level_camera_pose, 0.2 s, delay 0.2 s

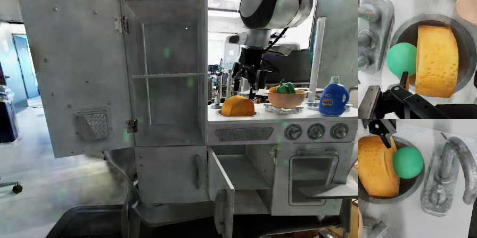R 231 88 666, -7 97 24, 32 25 -91, 84. Camera 425, -1 25 97, 100 4 0
R558522416493597524532525409084

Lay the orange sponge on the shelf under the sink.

R556527420490596525532527409084
